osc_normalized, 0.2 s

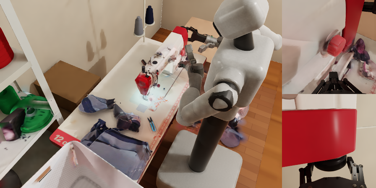R 373 -486 173, 97 17 15, -16 0 99, 72. L 320 -316 66, 58 -66 -48, -75 -66 1, 0. Camera 0 828 1080, 32 -57 -75, -88 -48 -1

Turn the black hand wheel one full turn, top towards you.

[-0.008, 0.001, -0.005, 0.001, 0.006, 0.002, -0.86, -0.003, -0.002, 0.000, 0.000, 0.000, 0.000, 1.00]
